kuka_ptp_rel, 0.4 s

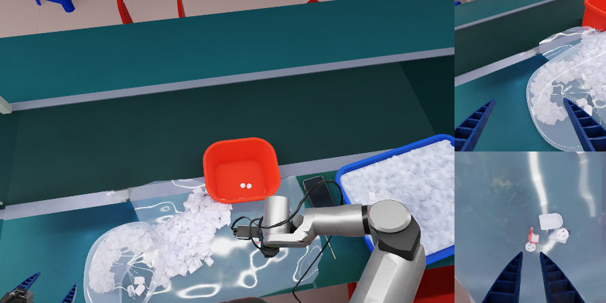R joints -73 -62 91 -115 110 -64 91, 289 -198 40, 0 -1 -100, 96 -27 0, 25. L joints 31 25 56 -124 -88 -77 -35, 251 418 207, 76 -31 -57, -40 -92 -4, 102. Camera 142 -36 1115, 42 -7 -90, -16 -99 0

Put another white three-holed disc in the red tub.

R: PTP_REL {A1 1.57, A2 1.63, A3 0.66, A4 2.01, A5 1.59, A6 1.24, A7 -0.07}
R: GRIP(24.9)
L: GRIP(102.2)
